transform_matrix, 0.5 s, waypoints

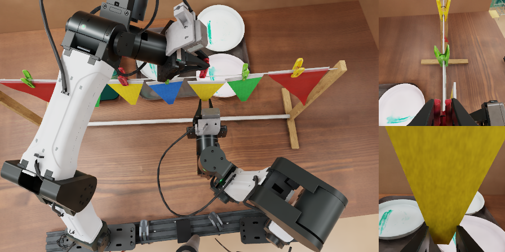R 334 -63 188, 100 -2 2, -2 -100 5, 22. L 350 -48 371, 1 -86 -51, -100 0 -1, 15. Camera 50 -6 853, 32 -2 -95, -5 -100 0
right matrix: -0.019 -0.024 1.000 0.334 0.051 -0.998 -0.023 -0.063 0.999 0.050 0.020 0.188; gripper: 0.022
left matrix: -0.012 -1.000 0.008 0.350 -0.507 -0.001 -0.862 -0.048 0.862 -0.015 -0.507 0.371; gripper: 0.015

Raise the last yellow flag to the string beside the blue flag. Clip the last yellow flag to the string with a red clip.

right matrix: -0.014 -0.018 1.000 0.334 0.059 -0.998 -0.017 -0.061 0.998 0.059 0.015 0.186; gripper: 0.012
left matrix: -0.009 -1.000 0.010 0.348 -0.507 -0.004 -0.862 -0.047 0.862 -0.012 -0.507 0.372; gripper: 0.000
